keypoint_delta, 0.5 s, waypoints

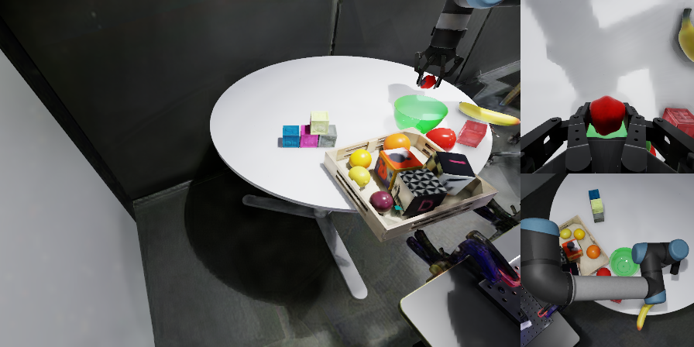R 530 432 807, -11 97 -19, 84 -1 -54, 39. Camera 548, -6 71 70, 100 8 0

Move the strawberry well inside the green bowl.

R433472383586501564519502606
